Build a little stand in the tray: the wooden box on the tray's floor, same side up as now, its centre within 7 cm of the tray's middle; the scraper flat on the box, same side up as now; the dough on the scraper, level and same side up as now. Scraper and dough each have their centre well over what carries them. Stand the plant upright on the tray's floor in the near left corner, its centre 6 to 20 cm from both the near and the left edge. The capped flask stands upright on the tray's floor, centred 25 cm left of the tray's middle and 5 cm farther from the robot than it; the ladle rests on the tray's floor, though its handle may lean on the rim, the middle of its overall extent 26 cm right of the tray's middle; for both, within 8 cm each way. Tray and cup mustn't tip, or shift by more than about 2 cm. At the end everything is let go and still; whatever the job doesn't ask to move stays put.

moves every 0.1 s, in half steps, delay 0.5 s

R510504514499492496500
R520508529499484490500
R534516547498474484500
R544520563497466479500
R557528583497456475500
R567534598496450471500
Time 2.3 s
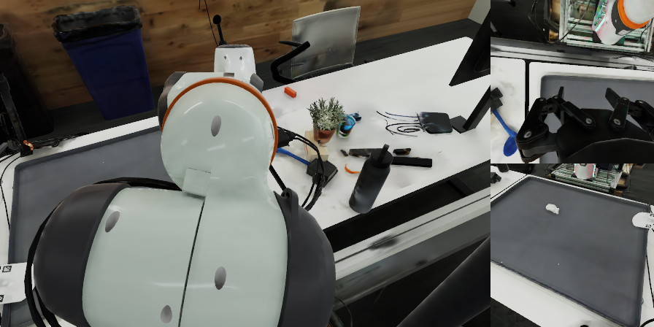C548 R497663373502596473410490458087e492560278

R585542615495440465500
R599548629495432461500
R604554639494426457500
R605556646492422455500
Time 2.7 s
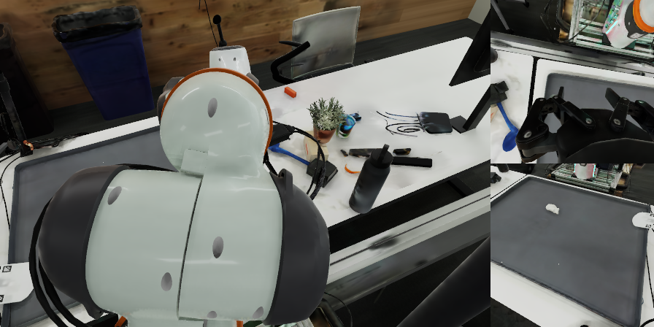C548 R502666379514596474416497445087e491559285

R607558648494422455500
R609560650494424455500
R609560648494424455500
R609560648494422455500
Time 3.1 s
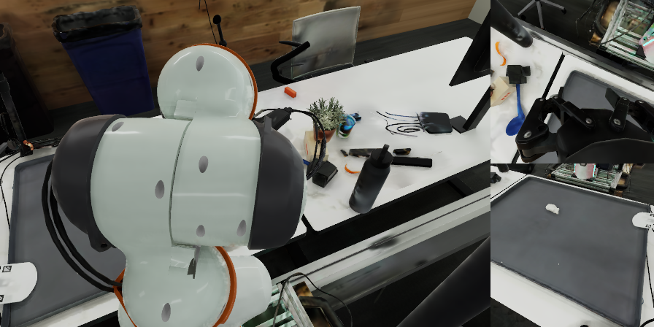C548 R515673395539590483439512422087e488558300

R607560650494422457500
R603562649496422457500
R599562647497426459500
R593564644497428461500
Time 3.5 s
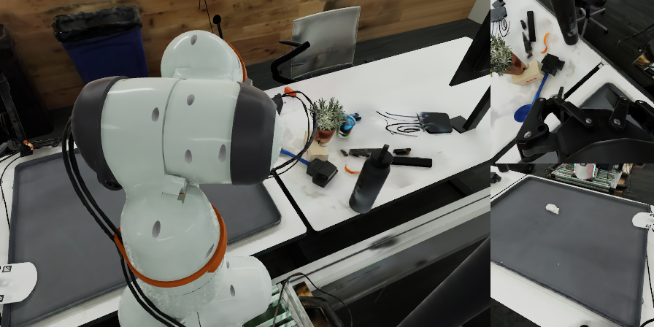C548 R530682416563578503479521404087e484560319

R581562632498436467500
R570560625498442471500
R558548609499452476500
R551538596501460478500
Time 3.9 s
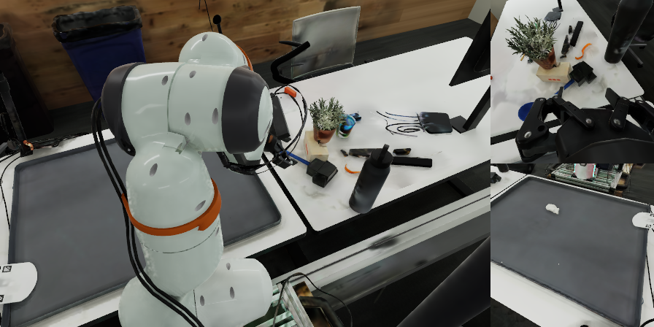C548 R546689435573561530525517405087e484567337

R536530576502470486500
R526522560503478492500
R513510536503488496500
R504500517
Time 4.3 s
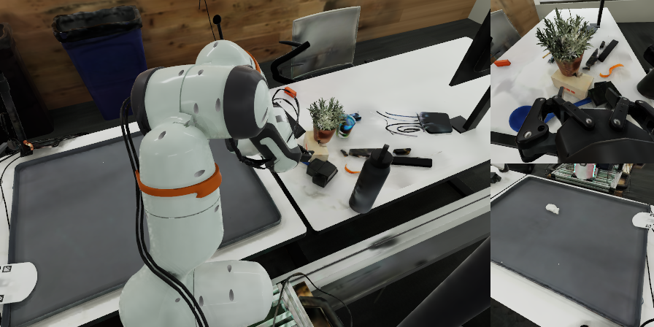C548 R557696451570549552556507418087e485577351

R499496510
R499496508
R499494508
R499494508
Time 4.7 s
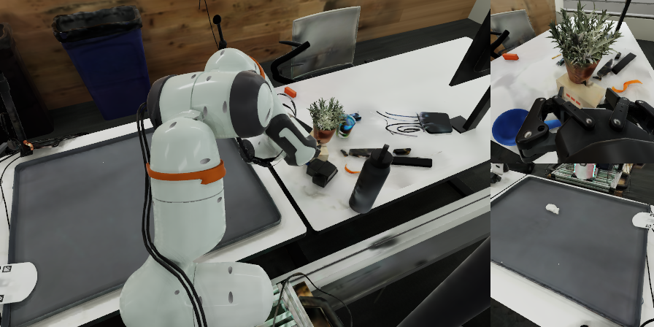C548 R562700459566544561567501426087e487584358

R499494508
R499496508
R499496506
R501496504
